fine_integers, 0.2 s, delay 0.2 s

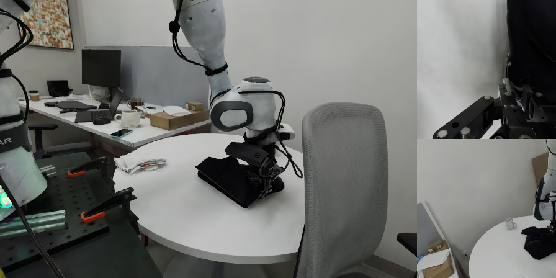R 620 -188 47, 24 -7 -97, 0 100 -7, 11. Camera 85 -523 399, 61 72 -33, 78 -63 6
62007,-18839,4666,-60,29020,-1069,1052

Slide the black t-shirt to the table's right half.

59883,-24309,5128,18,28958,-3615,3
